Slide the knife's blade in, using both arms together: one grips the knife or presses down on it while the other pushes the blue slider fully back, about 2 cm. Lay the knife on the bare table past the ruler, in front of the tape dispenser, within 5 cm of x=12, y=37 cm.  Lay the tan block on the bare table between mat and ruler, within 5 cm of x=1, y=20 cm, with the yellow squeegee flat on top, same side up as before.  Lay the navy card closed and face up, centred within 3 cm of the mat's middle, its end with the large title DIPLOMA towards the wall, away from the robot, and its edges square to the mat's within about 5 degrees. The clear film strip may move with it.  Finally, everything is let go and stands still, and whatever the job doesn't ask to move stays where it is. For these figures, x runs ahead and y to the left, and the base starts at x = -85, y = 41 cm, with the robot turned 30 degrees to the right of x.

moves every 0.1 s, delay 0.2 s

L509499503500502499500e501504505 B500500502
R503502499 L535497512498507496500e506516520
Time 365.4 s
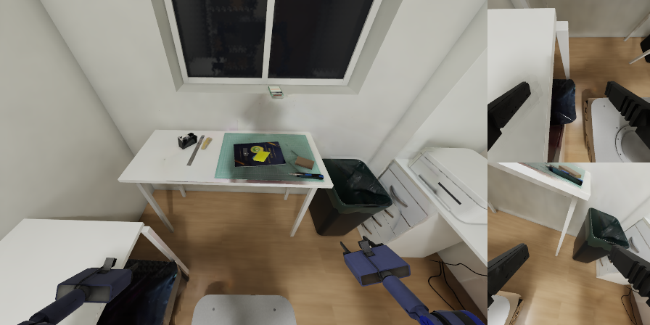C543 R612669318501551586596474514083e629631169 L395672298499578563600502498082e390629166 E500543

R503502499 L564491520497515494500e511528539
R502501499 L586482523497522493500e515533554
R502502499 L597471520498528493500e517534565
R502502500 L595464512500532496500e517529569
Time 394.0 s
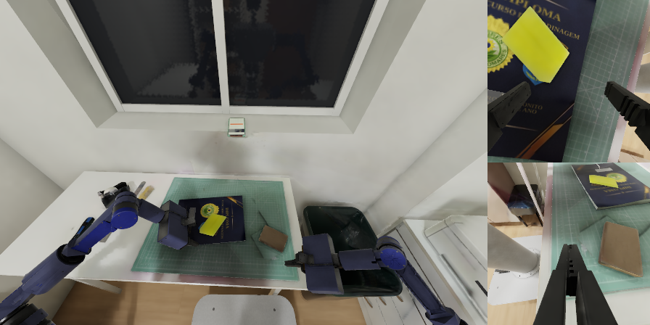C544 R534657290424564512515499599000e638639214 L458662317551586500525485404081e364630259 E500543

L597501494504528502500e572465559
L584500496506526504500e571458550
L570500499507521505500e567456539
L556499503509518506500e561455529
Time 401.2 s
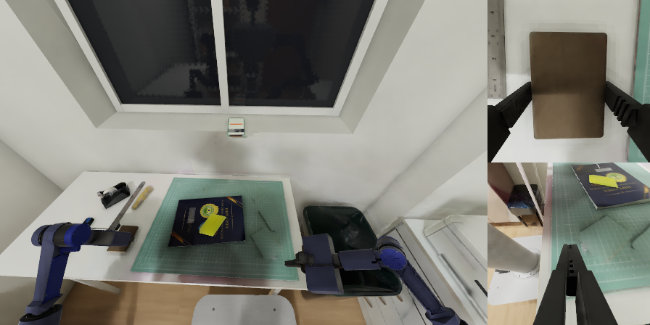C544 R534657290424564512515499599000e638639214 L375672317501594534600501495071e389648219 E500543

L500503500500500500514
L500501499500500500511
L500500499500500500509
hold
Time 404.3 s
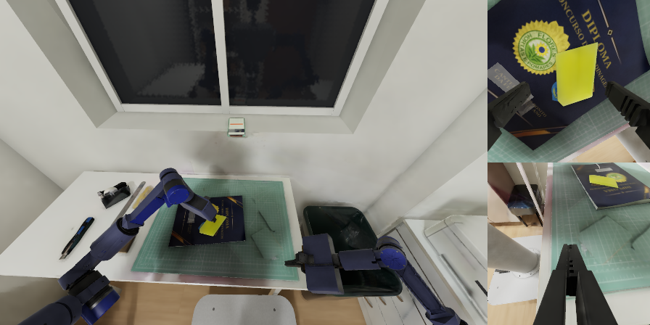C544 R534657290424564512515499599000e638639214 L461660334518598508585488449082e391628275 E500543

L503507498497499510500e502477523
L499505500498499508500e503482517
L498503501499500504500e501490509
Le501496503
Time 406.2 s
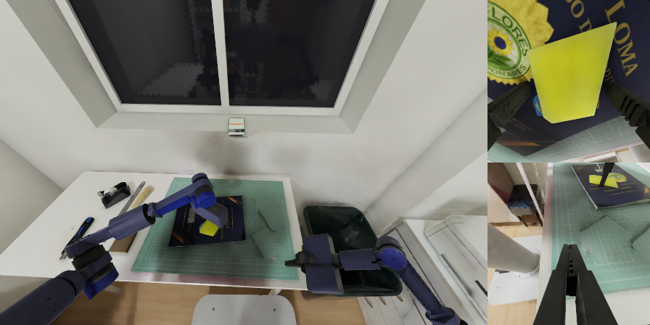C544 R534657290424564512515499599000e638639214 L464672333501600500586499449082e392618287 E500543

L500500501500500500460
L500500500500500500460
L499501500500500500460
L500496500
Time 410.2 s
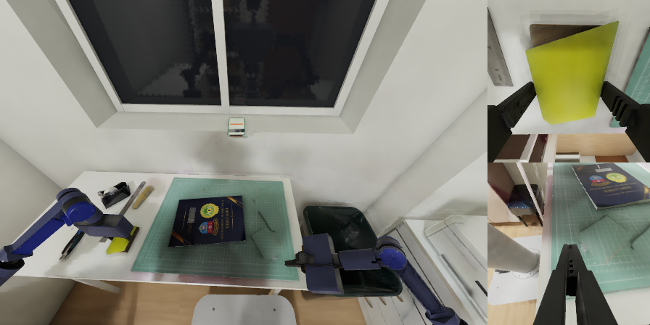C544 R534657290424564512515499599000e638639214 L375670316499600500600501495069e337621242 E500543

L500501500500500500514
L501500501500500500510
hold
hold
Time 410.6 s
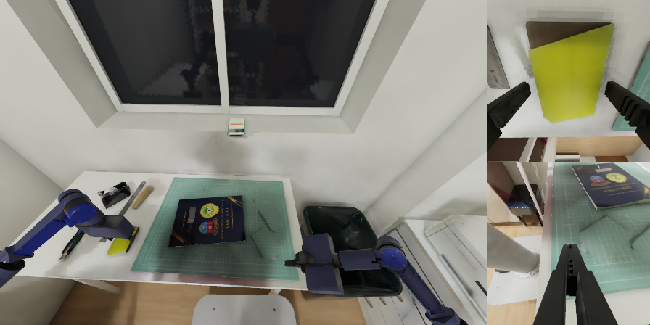C544 R534657290424564512515499599000e638639214 L375671316499600500600501495082e337621242 E500543

hold
L500494501
L499488501
L499490501
L499492501
L499491500
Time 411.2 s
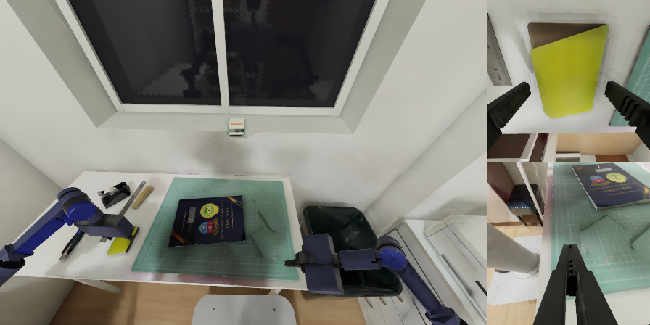C544 R534657290424564512515499599000e638639214 L375669316499600499600500495082e337621243 E500543

L500489500501500500460
L500487501501500500460
L500490501500500500460
L500496501500500500460
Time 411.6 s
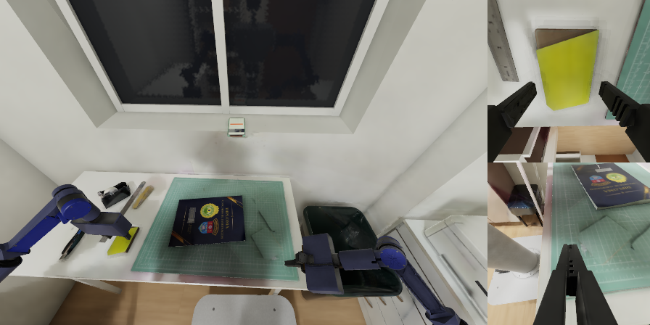C544 R534657290424564512515499599000e638639214 L375665316500600500600500495060e337620244 E500543

L500499500500500500461
L500500500500500500477
L500500500500500500493
hold
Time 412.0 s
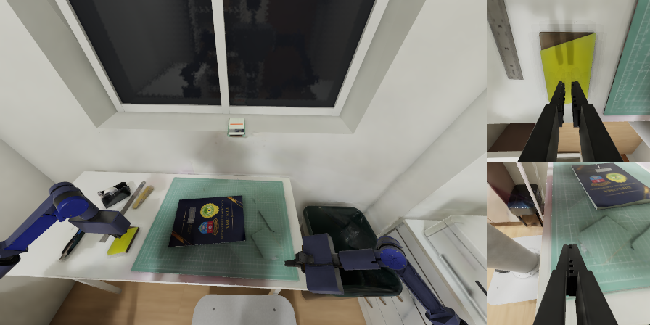C544 R534657290424564512515499599000e638639214 L375663316500600500600500495003e337620244 E500543

hold
R498501502499500500500e497501503
R491504507497500501500e490504511
R481507512494500501500e481508521
R468508517492499500500e471510534
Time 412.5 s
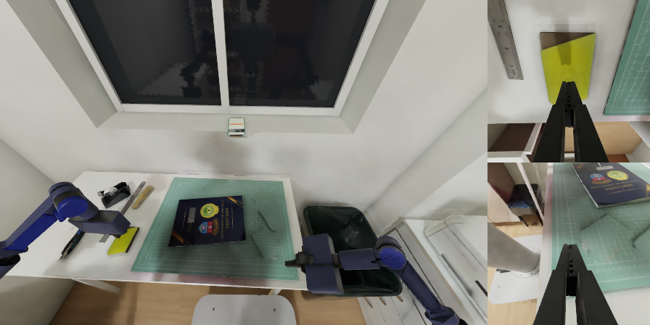C544 R534658290424564511515501599000e637639216 L375663316500600500600500494000e337620244 E500543

R457508518491497499500e462509545
R446507516490495498500e455505554
R437505510490492495500e449498561
R435503506492489491500e446489568
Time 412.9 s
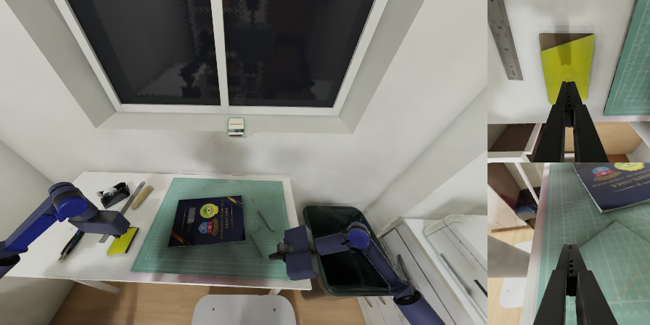C544 R519663297425566501513514598000e624642232 L375663316500600500600500495000e337620244 E500543

R436502501495487487500e443479569
R441499498499486483500e441469568
R453501498502487479500e441461563
R466502502506488476500e444453557
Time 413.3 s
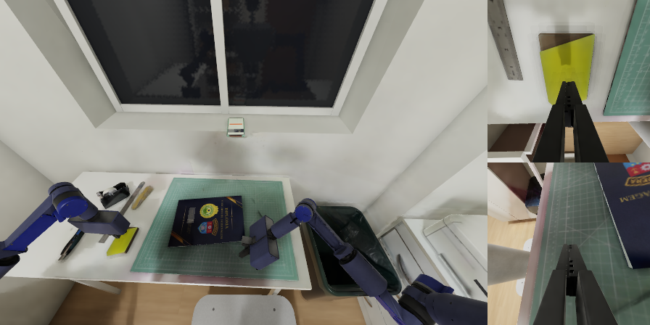C544 R492665299438576481500524597000e602636259 L375663316500600500600500495000e337620244 E500543

R478501510510490475500e448449549
R490499516513493475500e453449539
R498495521515495478500e460453529
R503495522514497481500e469460519
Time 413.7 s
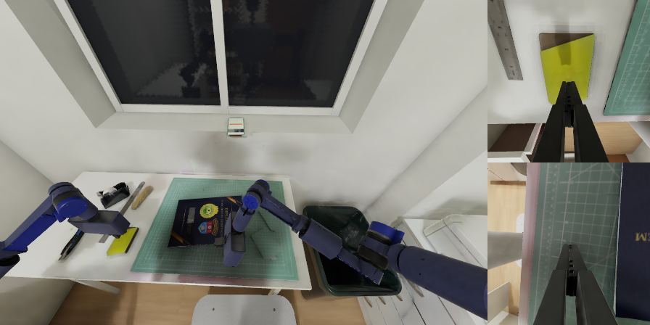C544 R480667301473595482493517598000e580618282 L375663316500600500600500495000e337620244 E500543

R504493521511499486500e476469513
R503495512506499492500e487482506
R501497505503500497500e495493502
hold
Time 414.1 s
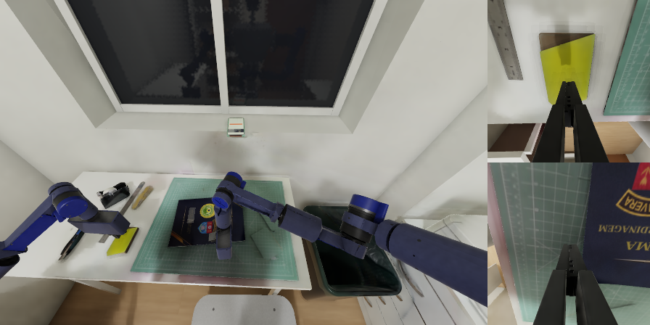C544 R481665309498600498492502600000e567603290 L375663316500600500600500495000e337620244 E500543

hold
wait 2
L506501504500503499500e502500506
L520501516499512498500e507498520
L536500529499521497500e513494538
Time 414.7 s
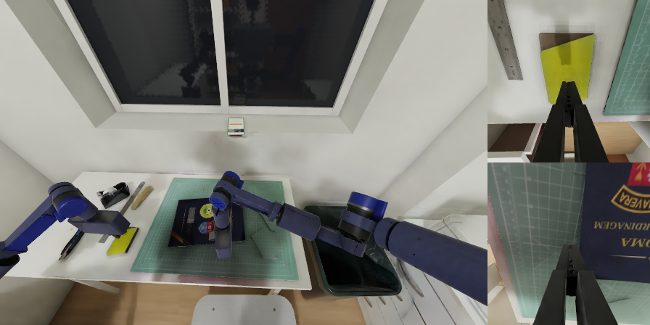C544 R481665310500600500492500600000e566601291 L375663316500600500600500494000e337620246 E500543

L549497539500528497500e518488550
L554492545501533498500e522481558
L552488548502534500500e524473561
L547484546502532501500e524468557
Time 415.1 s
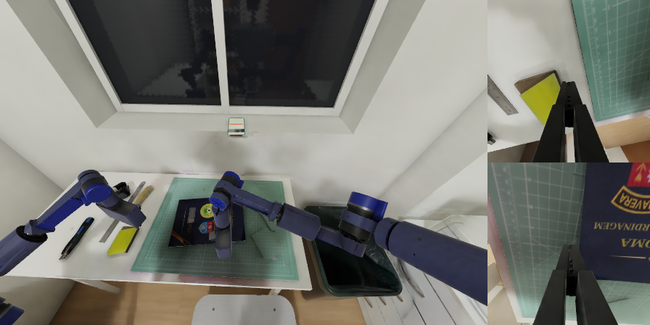C544 R481665310500600500492500600000e566601291 L391663328503600498591496460000e343616261 E500543

L537481541502528502500e522467549
L526484531502521503500e518472536
L515489520502512502500e511481521
L506494508501504500500e503493508
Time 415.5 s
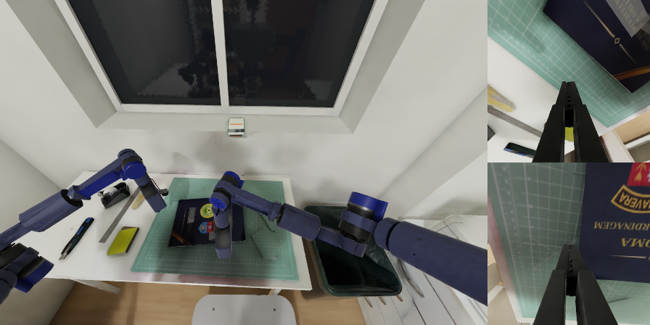C544 R482665310500600500492500600000e566601291 L409657346501600499564498423000e352605282 E500543

L501498502
hold
hold
hold
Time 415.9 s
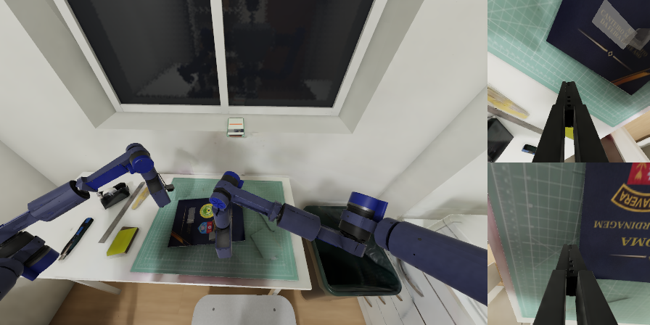C543 R481665310500600500492500600000e566601291 L413655349500600500558499419000e355600288 E500543

L503502502500502500500e502499502
L513507507499507500500e509495509
L524512513498514499500e518491516
L531514519498518499500e525487521
L533514524499520499500e530483524
L532513527500520500500e532480524
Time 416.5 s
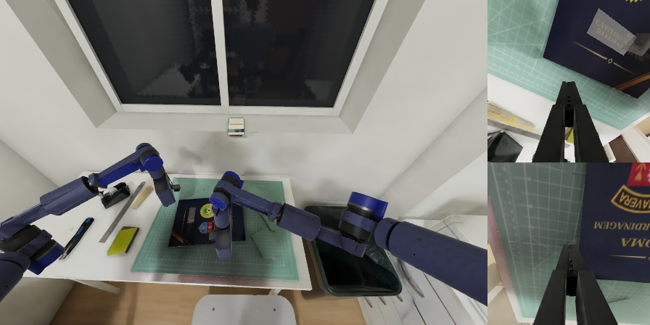C543 R481665310500600500492500600000e566601291 L419659353501600497545497411000e360598292 E500543

L529509529501519500500e533479522
L523506528502517500500e530481518
L516502523503512501500e522485513
L508500515502506501500e514490507
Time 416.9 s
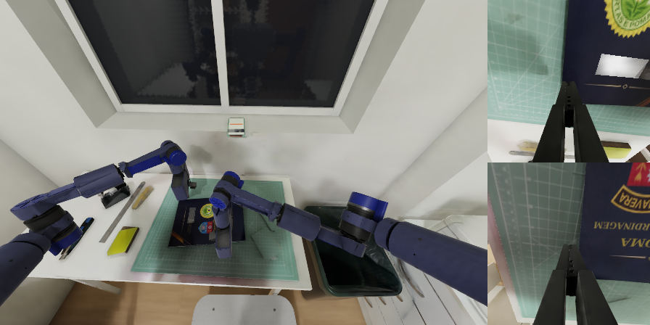C543 R482665310500600500492500600000e566601291 L432665364501600497516497401000e373590301 E500543

L503499506e505496503
hold
hold
hold
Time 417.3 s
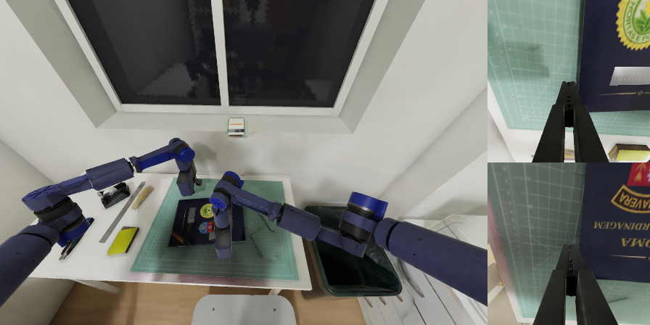C543 R482665310500600500492500600000e566601291 L436665369500600499508499400000e379586304 E500543

hold
R501506500 L501506500
R502511500 L501512499
R502512500499499500500 L500514499
R502513501 L500514499
R501507501 L500508499
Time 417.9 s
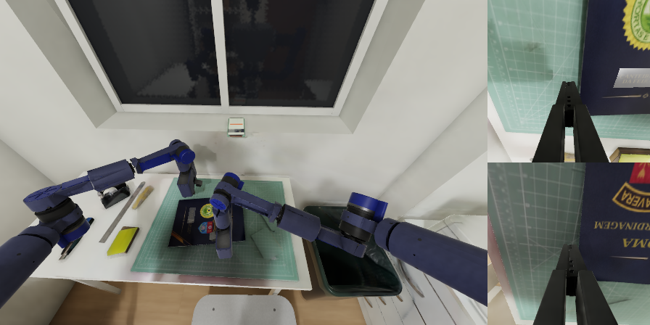C543 R482667310500600500492500600000e566602291 L436667370500600500508500400000e380587304 E500543

R500506500 L500507500
R500509500 L500509500
R500508499 L500509500
R500506499 L500507500
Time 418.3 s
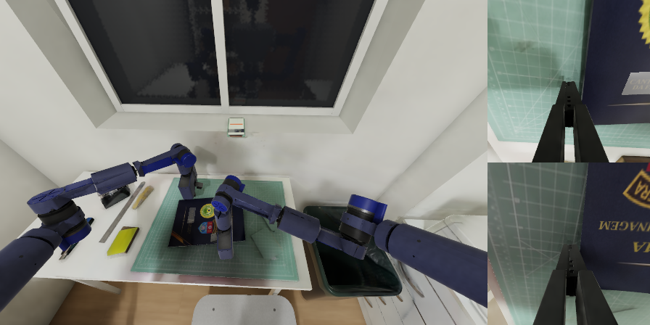C543 R482671310500600500492500600000e567603290 L436672370500600500508500400000e380589304 E500543

R503503505501496500500 L496503498500496500500
R506500511501493499500 L491500497500493500500
R507499512500493498500 L490499497500493500500
R505499508500495499500 L492500498500495500500
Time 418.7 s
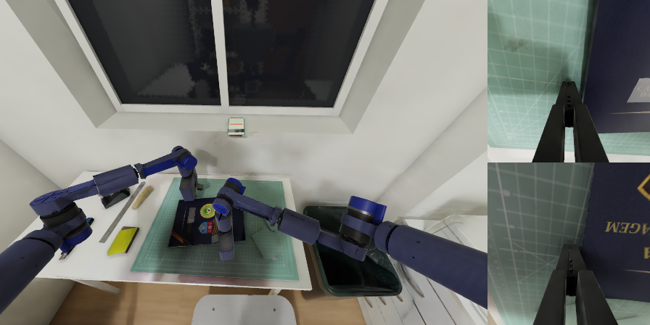C543 R483673311500600500487500599000e567604290 L436674369500600500511500401000e380590303 E500543

R505500509500495499500 L493500497500495500500
R507500511500493498500 L492500495500493500500
R507499512501492498500 L490500495500492500500
R504500508500495499500 L494501497500495500500
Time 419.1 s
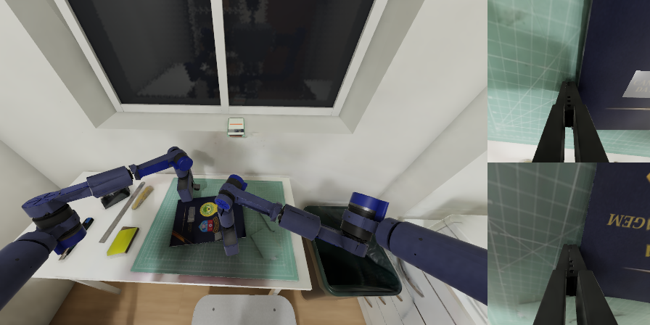C543 R486673315503600500478501598000e568602291 L432674368500600500521500402000e377591302 E500543

R504500508500495499500 L495501497500495500500
R506500511501493499500 L493500495500493500500
R507500513501493499500 L492500494500493500500
R505500508500495499500 L495500496500495500500
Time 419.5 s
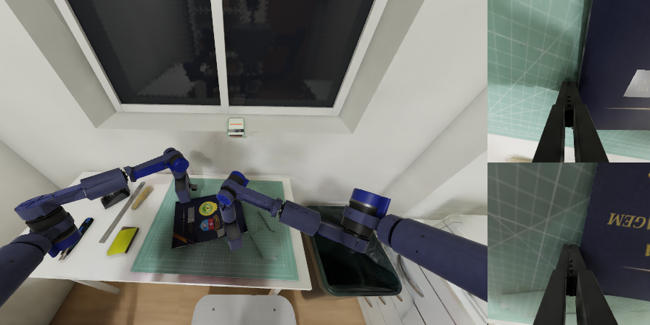C543 R488673319505600501469501595000e568599293 L429674366500600500530500405000e373591301 E500543

R504499508500495499500 L496500495500495500500
R505499511501493498500 L495500493500493500500
R506500513501492498500 L494501493500492500500
R504500509500495499500 L495501495500495500500
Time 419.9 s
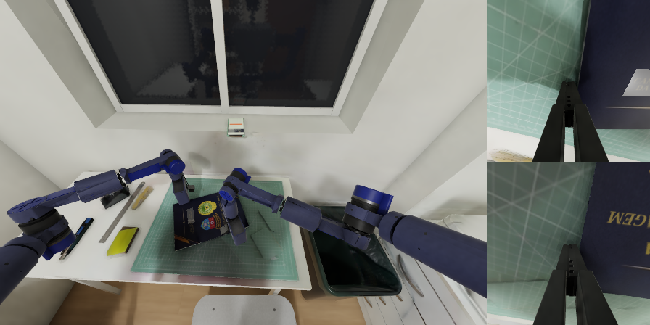C543 R491673324506600502460501592000e568598294 L427674364500600500539500408000e370592299 E500543

R504500508501495500500 L496501494500495500500
R505500511501492499500 L496500492500493500500
R506500513501492498500 L496500492499493500500
R503499508500496499500 L497500495499495500500
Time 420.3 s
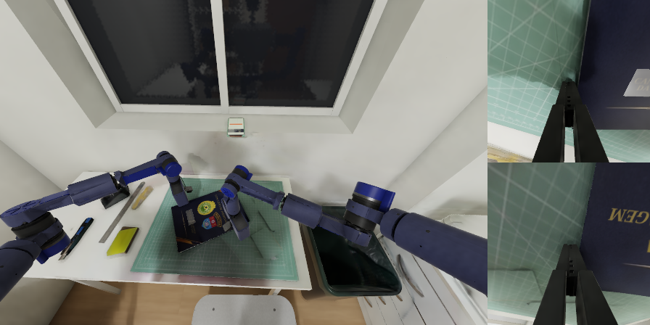C543 R493673328508600504451500587000e569596295 L425674362500600500548500412000e366593297 E500543

R503499508500495499500 L498500494500495500500
R505500512501492499500 L497500491500493500500
R506500513502492499500 L497501490500492500500
R503500508501496499500 L498501494500495500500
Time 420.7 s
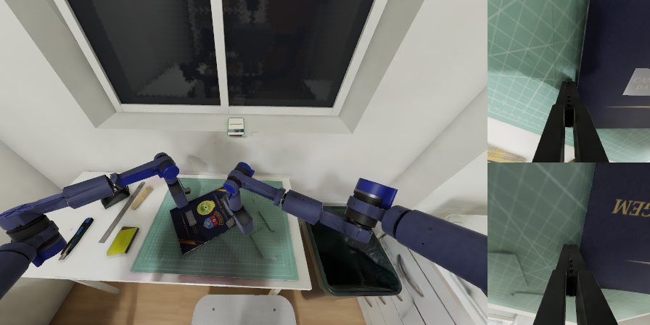C543 R496673333510599506443501582000e569594296 L424674359500600500556500417000e364594296 E500543

R503500508500495499500 L499500493500495500500
R504499512501492499500 L499500490500493500500
R504499513501492499500 L499501490500492500500
R503500508501496499500 L499501494500495500500
